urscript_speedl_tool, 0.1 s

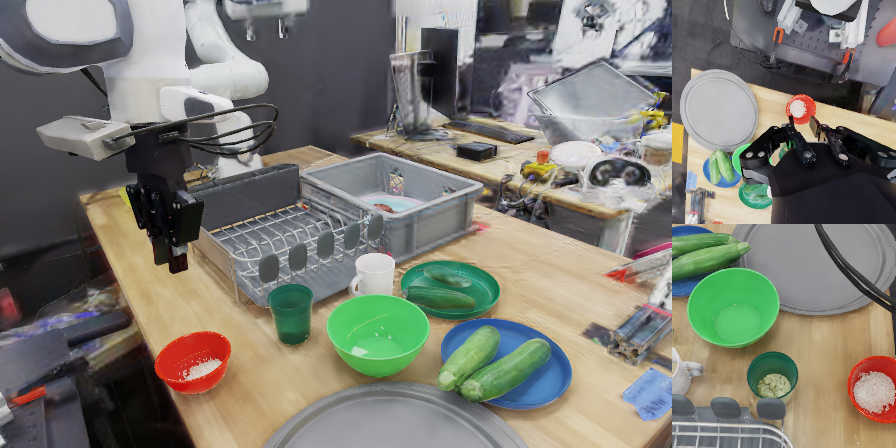R -224 261 480, -6 99 -12, -76 3 64, 30. Camera 493, -2 42 91, 100 5 0

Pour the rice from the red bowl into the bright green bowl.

speedl(in_tool([-0.013, 0.064, 0.039, 0.15, 0.12, -0.10]), a=5)
rq_move(162)
